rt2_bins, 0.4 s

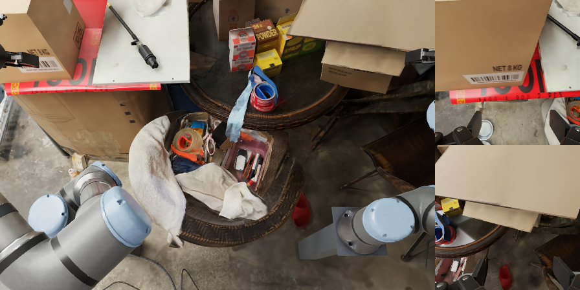R 374 -540 452, 49 1 -87, -2 -100 -2, 88. L 373 538 438, 48 0 -88, -1 -100 -1, 88. Camera -170 -14 1137, 40 2 -92, 1 -100 -1

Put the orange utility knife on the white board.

0 163 178 82 133 144 131 0 128 128 128 128 128 128 0
